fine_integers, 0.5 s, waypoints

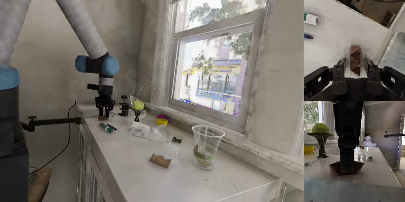R 444 173 30, 0 0 -100, -16 99 0, 37. Camera -32 -631 248, 71 69 -13, 70 -70 11
44417,17255,3039,-2566,31295,-69,3683

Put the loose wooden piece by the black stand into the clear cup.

44175,17215,2890,-2574,31353,-56,7
